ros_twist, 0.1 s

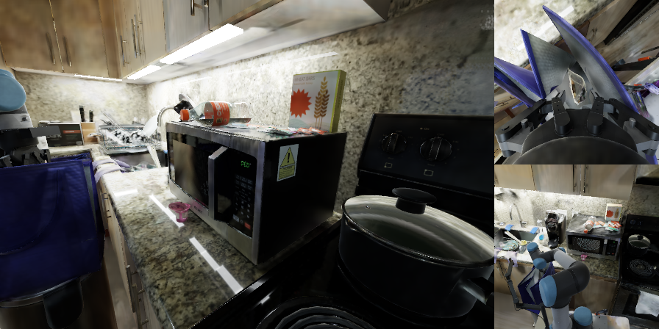R 324 356 111, 8 -8 -99, -64 -76 1, 52. Camera 353 -462 337, 71 66 -26, 69 -73 4

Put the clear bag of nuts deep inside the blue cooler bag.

twist: {linear: {x: 0.015, y: -0.012, z: 0.282}, angular: {x: -0.06, y: -0.11, z: 0.13}}
gripper: {position: 0.052}
